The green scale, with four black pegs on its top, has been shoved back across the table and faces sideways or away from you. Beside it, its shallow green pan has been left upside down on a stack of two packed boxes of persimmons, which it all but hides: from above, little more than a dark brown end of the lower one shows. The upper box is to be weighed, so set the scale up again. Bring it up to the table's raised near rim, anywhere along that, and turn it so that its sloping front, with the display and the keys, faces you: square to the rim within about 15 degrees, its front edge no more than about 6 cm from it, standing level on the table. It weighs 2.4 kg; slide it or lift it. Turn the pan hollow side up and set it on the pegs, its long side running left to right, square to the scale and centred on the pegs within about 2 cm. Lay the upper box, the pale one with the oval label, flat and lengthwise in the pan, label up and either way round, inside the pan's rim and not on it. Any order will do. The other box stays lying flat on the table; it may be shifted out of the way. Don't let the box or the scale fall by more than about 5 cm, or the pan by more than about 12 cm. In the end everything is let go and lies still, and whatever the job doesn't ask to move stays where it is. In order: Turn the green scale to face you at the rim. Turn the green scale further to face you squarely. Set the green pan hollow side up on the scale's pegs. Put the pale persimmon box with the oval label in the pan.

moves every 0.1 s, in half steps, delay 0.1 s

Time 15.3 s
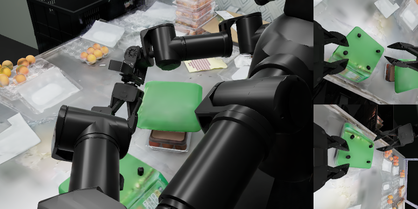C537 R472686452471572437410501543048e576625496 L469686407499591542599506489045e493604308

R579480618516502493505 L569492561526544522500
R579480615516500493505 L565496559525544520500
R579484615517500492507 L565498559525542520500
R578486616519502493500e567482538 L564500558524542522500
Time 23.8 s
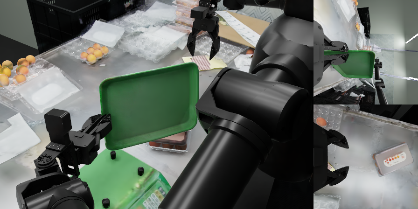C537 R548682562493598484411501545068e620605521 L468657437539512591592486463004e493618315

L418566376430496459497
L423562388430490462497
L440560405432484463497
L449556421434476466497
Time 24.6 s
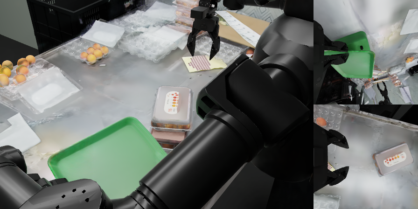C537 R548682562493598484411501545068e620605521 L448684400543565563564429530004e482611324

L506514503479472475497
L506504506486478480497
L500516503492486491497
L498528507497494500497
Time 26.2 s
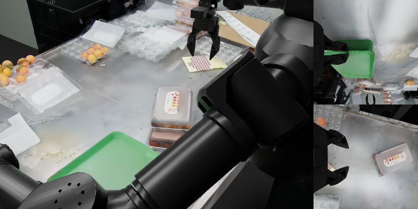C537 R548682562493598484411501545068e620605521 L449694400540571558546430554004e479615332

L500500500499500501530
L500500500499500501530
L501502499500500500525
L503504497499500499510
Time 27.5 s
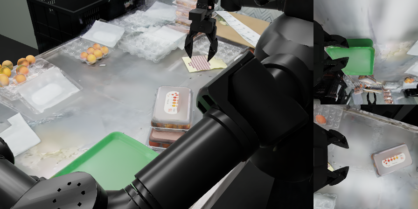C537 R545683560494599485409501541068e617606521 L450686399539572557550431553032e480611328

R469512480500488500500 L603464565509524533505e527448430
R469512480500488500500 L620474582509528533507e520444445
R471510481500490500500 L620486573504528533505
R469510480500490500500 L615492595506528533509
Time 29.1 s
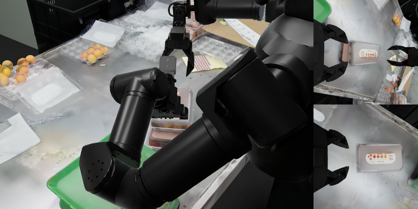C537 R524691545498599486401500513068e598610516 L513687477508578561600498490068e487638365

R496502498 L508512503
hold
hold
hold
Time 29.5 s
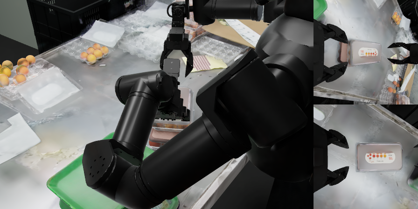C537 R523692544499599486401500512068e596610516 L514691479507579561599500489069e488638366

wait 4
R497524497 L500526500
R497548494 L500552497
R503572492 L503576494
R504580493 L503582497
R504564490 L504564502
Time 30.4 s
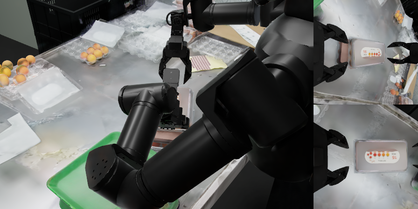C537 R522701544498599486401499511068e593613514 L514701480506578562599501489069e489640365

R505544487 L507546504
R500520483 L507518519
R499508476 L507506521
R499502479e528512506 L504496521
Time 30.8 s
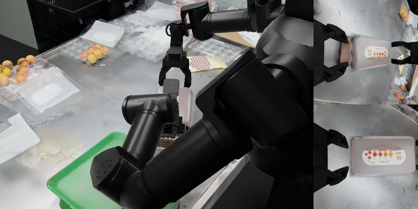C537 R522709542498599486401500512068e590616511 L514709481507579561599500489069e491641366

R502500484 L501496518
R505502485496504501500 L497496511500504500500
R505502485493506501500 L494494508501508499500
R510502479484512504500 L484490507503514500500e486486500
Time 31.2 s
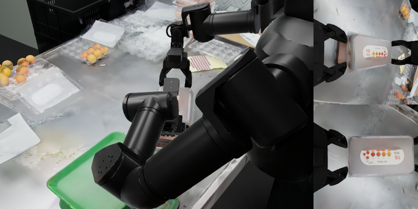C537 R522709540498599487401500513068e594617512 L515710483508580560599500488070e491641369

R513500476479518504500 L479490507503518500500e480480500
R516502473474520505500 L476488507503522500500
R515500472474522508500 L472488508504524502500
R515500469473524509500 L471488511503524503500
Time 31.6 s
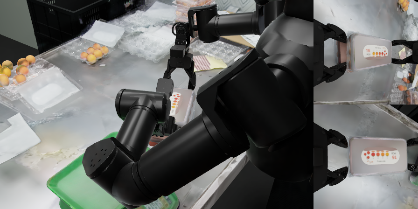C537 R525709537493596474404500527068e598619513 L511710482517580558596499473070e487637368

R516500468473524509500 L473488512501524501500
R511500468476520509500 L478488515503522500500
R508498468480518511500 L481488515504518502500
R502498473486512508500 L488488517504512502500
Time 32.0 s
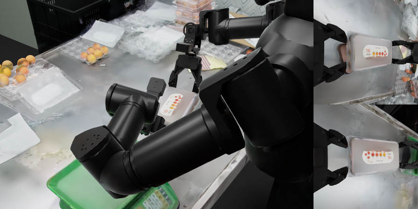C537 R529709533482590461410500543068e606622513 L507710482526580554591499458070e482631370

R499498476489506505500 L494486517506508500500
R493496481493502504500 L498486516506504500500
R492496483 L501486516
R490496484 L503486514
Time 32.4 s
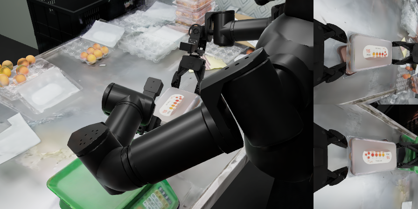C537 R530709531477588458412500548068e610623513 L505711482528580553589499454071e481629370

R490496484 L503486514
R490496484 L503486514
R490496484 L503486514
R490496484 L503486514
R490496484 L503486514
R490496484 L503486514
R490496484 L503486514
R490496484 L503486514
R490496484 L503486514
R490496484 L503486514
R490492484 L504482516
R489488483 L504478516
R489474483 L504464516
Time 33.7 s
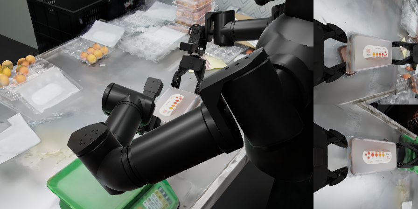C537 R530709531477588458412500548068e611622513 L505711482528580553589499454071e481629370

R489462483 L505450517
R489452486 L504438521506502500500
R489448488 L502432523506502500500
R488464487498496504500 L502446523507502499500
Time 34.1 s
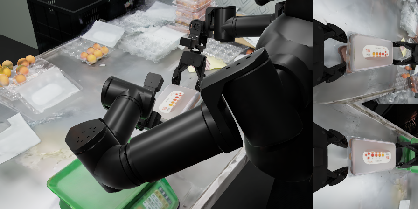C537 R531703531478588458412501548068e614621514 L505705482528581552589498454071e480627370

R489482486 L504464521508502500500
R492492483 L505478517506502500500
R493494484 L507478519506502500500
R492494486 L507478519506502500500
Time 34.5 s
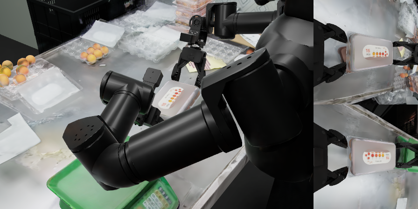C537 R530700531477588458412500548069e615620515 L504703482528581552589499454071e479626370

R492496486 L508480520507502499500
R492496486 L508480520507502499500
R493494484 L507480519506502500500
R492494483 L508480517
R492494483 L508480517
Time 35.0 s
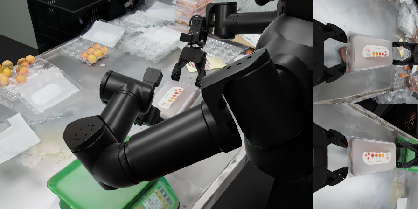C537 R530700531477588458412500548069e615620515 L504702482528581552589499454071e479626370

R492496486 L507480519506502500500
R492496486 L507480519507502499500
R492496486 L507480519507502499500
R492494486 L507480519506502500500
R492494483 L508480517
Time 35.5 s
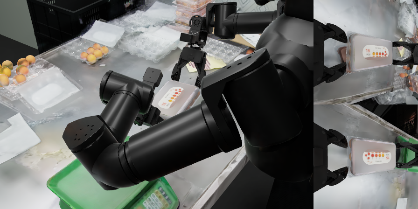C537 R530700531477588458412500548069e615620515 L504702482528580552589499454071e479626370

R492494483 L508480517
R492494486 L508480517506502500500
R492496486 L508480520507502499500
R492496486 L508480520507502499500
R492494486 L508480517506502500500
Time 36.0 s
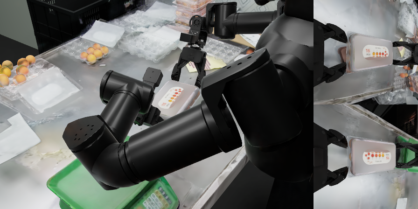C537 R530700531477588458412500548069e615620515 L504702482528581552589499454071e479626371

R492494483 L508480517
R492494483 L508480517
R492494486 L508480517507502499500
R492496486 L508480520507502499500
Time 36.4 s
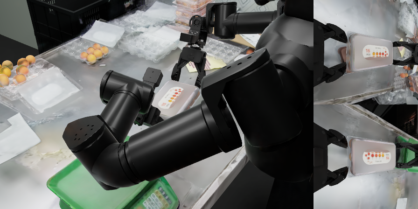C537 R530700531477588458412500548069e615620515 L504702482528581552589499454071e479626371

R492496486 L509480519506502500500
R490494484 L508482517
R490494484 L508480517
R493494484 L508480517507502499500
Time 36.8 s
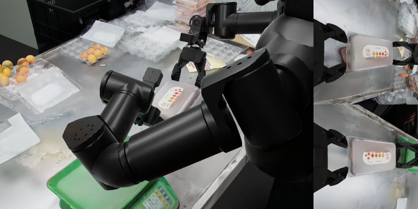C537 R530700531477588458412500548069e615620515 L504702482528581552589499454071e479626371

R492494486 L508480517507502499500
R490478484 L509462519506502500500
R492460483 L509446519
R486426480 L501412516507502499500
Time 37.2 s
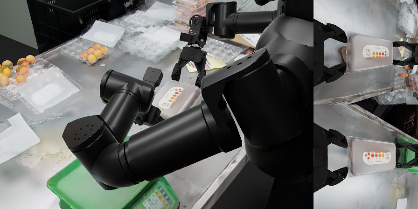C537 R530699530478588458412500548069e616619516 L505701482528581551589498454071e478625370

R482404473 L496388510508502500500
R459422434497500506500 L469406474508504500500
R444452398497502506500 L452434441508508500500
R434478370496500504500 L440468411506508500500e488472395
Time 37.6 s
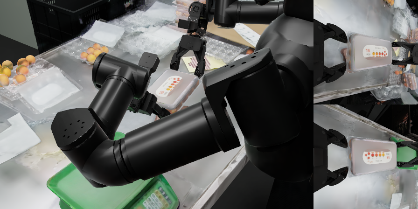C537 R528687528477588459414501550069e620615517 L502688479529580552588499453071e475620367

R437488367496500504500e475534485 L441478410506510500500e500474392
R435492363496500504500e465540481 L443486405504508499500
R435492363496500504500 L441486407504508499500
R435490363497500503500 L441486407506510500500
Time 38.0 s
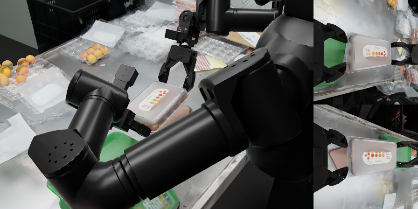C537 R515685503474588460417500555069e615620515 L486685456532580551586499449071e475612343

R437490361497500503500 L446488405503510500500
R437488361496498504500 L444490404503508500500
R435488363497500506500 L444490407504508499500
R437488361496500504500e421540449 L444492407503510497500
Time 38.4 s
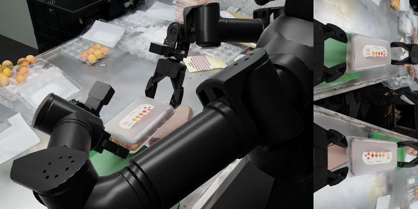C537 R504685481472588462420500559069e603626509 L472685435533580550583500444071e478604327

R438488363496500504500e418538440 L444492407503510497500
R437488361496500504500 L445490408504508499500
R438488363497500503500 L445492408504508499500
R450506387 L459510431503508497500
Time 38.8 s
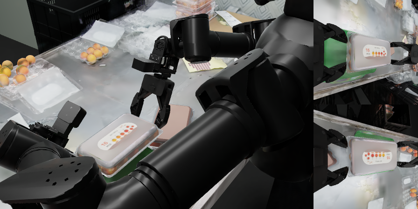C537 R492686458470588463422500563069e589633499 L459684413536580548580499440071e482598319

R462522414498498504500 L476528457504506499500
R483536450 L497536491506504497500
R495538469 L510538510504504496500
R498528483496496501500 L514526523506504497500e498532513
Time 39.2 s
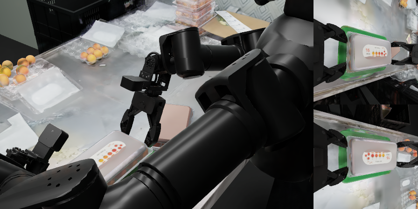C537 R486692446469588464423499564069e581636490 L452691402537580546579499439071e483599318

R496516482496496501500 L514516520504504499500e501526507
R496502482497496503500 L512500521507504499500
R498496483 L514494523506502497500
R496492484 L512492521506502497500
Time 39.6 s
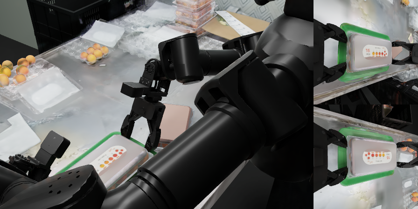C537 R486696446469588463423500564069e582638489 L452695402537581546579499438071e483602319

R496492484 L512490521506502497500
R496492484 L512490521506504497500
R496492484 L512490521506504497500
R496492484 L512490521506502497500
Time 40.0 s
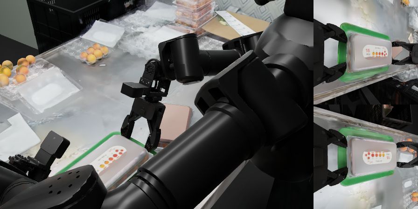C537 R486696446469588463423500564069e582638489 L452695402537581546579499438071e483602319

R496492484 L512490521507502499500
R496492484 L512490521507502499500
R498492483 L512490521504502499500
R498492483 L512490521
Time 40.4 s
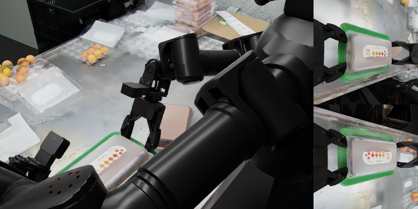C537 R486696446469588463423499564069e582638489 L452696402537580546579499438071e483602319

R498490483 L512490521506504497500
R498490483 L512488521507504499500
R498490483 L512488521507504499500
R496492484 L512490521506502497500
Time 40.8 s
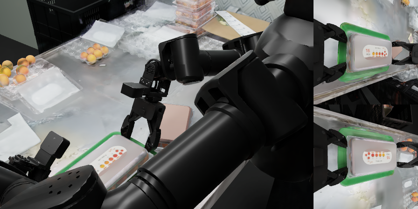C537 R486696446469588463423499564069e582638489 L452696402537580546579499438071e483602319

R496492484 L512490521504502499500
R498490483 L512490521504502499500
R498490483 L512488521507504499500
R498490483 L512488521507504499500
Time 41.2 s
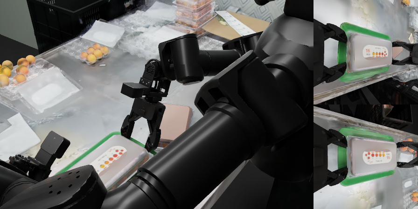C537 R486696446469588463423499564069e582638489 L452696402537581546579499439071e483602319

R498490483 L512490521506502497500
R498490483 L512490521506502497500
R498490483 L512490521506502497500
R502494490 L510492516506504497500
R506498494 L504496510506504497500
